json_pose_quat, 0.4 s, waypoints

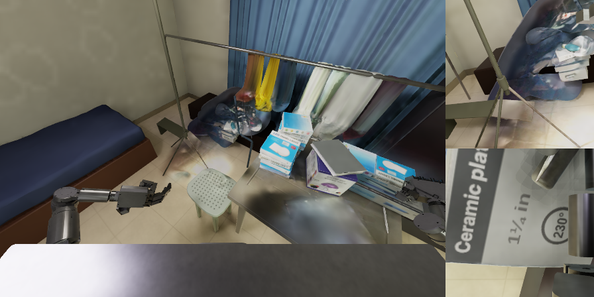R 391 -872 71, 6 -13 -99, -49 86 -15, 3, tips -60 -81 123, -61 -96 121, -32 -95 97, -6 -90 64. L 447 382 59, 82 31 -47, 32 -95 -7, 129, tips -61 47 147, -95 192 126, -74 219 119, -11 105 32. Base. Camera 57 0 746, 69 0 -72, 0 -100 0
{"right": {"position": [0.391, -0.872, 0.071], "rotation": [0.013, -0.253, 0.965, -0.072], "gripper": 0.003, "thumb": [-0.060, -0.081, 0.123], "index": [-0.061, -0.096, 0.121], "middle": [-0.032, -0.095, 0.097], "ring": [-0.006, -0.090, 0.064]}, "left": {"position": [0.447, 0.382, 0.059], "rotation": [0.113, -0.849, -0.121, -0.501], "gripper": 0.129, "thumb": [-0.061, 0.047, 0.147], "index": [-0.095, 0.192, 0.126], "middle": [-0.074, 0.219, 0.119], "ring": [-0.011, 0.105, 0.032]}, "base": [0.000, 0.000, 0.000]}

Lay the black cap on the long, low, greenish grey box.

{"right": {"position": [0.388, -0.871, 0.064], "rotation": [0.013, -0.251, 0.965, -0.071], "gripper": 0.004, "thumb": [-0.060, -0.080, 0.124], "index": [-0.060, -0.096, 0.120], "middle": [-0.033, -0.100, 0.106], "ring": [-0.006, -0.090, 0.063]}, "left": {"thumb": [-0.062, 0.047, 0.147]}}
